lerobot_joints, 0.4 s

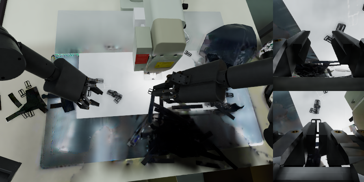R joints -43 87 69 -99 48 113 -20, 438 -68 185, 16 49 -86, 92 -38 -5, 4. L joints -132 -92 126 -83 -48 105 -124, 453 142 80, -12 -40 -91, 96 -29 0, 34. Camera 308 54 640, 28 -11 -95, -8 -99 9
{"right_j1.pos": -43.2, "right_j2.pos": 86.6, "right_j3.pos": 69.4, "right_j4.pos": -98.7, "right_j5.pos": 47.8, "right_j6.pos": 113.2, "right_j7.pos": -20.2, "right_grip.pos": 5, "left_j1.pos": -131.8, "left_j2.pos": -92.4, "left_j3.pos": 126.3, "left_j4.pos": -83.1, "left_j5.pos": -48.0, "left_j6.pos": 105.0, "left_j7.pos": -123.9, "left_grip.pos": 44}

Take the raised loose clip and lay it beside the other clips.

{"right_j1.pos": -47.8, "right_j2.pos": 101.3, "right_j3.pos": 60.0, "right_j4.pos": -78.9, "right_j5.pos": 33.6, "right_j6.pos": 93.0, "right_j7.pos": -28.8, "right_grip.pos": 1, "left_j1.pos": -131.8, "left_j2.pos": -92.4, "left_j3.pos": 126.3, "left_j4.pos": -83.1, "left_j5.pos": -48.0, "left_j6.pos": 105.0, "left_j7.pos": -123.9, "left_grip.pos": 46}
